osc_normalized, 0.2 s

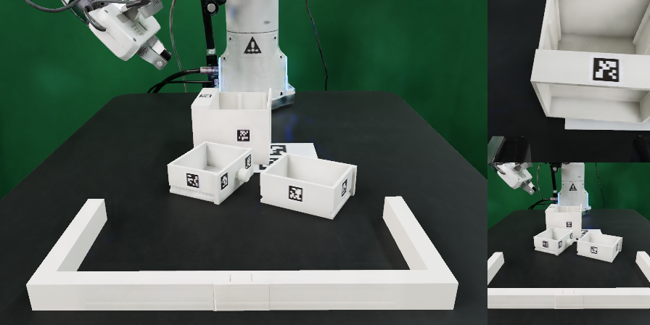R 238 -158 157, 0 70 -72, 100 -2 -2, 36. Camera 1018 -33 296, -92 1 -39, 2 100 -2

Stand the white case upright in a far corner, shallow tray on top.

[-0.018, -0.014, -0.023, 0.015, -0.006, -0.050, 0.10]
